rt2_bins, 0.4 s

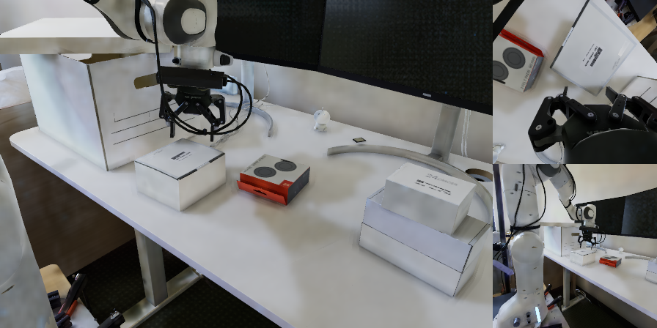R 458 176 87, -11 0 -99, -69 72 8, 88. Camera -13 -528 472, 59 65 -48, 74 -67 0

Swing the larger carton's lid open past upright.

0 127 128 122 128 128 128 1
